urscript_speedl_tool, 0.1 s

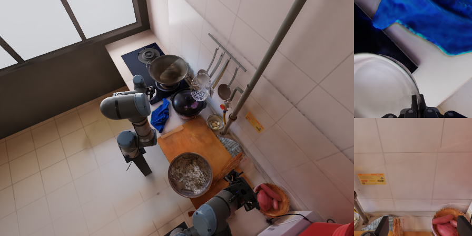R 297 789 119, 71 55 44, 52 2 -85, 88. L -260 1299 878, 3 99 16, -23 16 -96, 6. Camera 1419, 0 88 47, 100 0 0

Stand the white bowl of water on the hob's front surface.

speedl(in_tool([0.000, 0.000, 0.000, 0.00, 0.00, 0.00]), a=5) # right
rq_move(0) # right
speedl(in_tool([0.004, 0.003, -0.003, 0.00, 0.00, 0.00]), a=5) # left
rq_move(253) # left
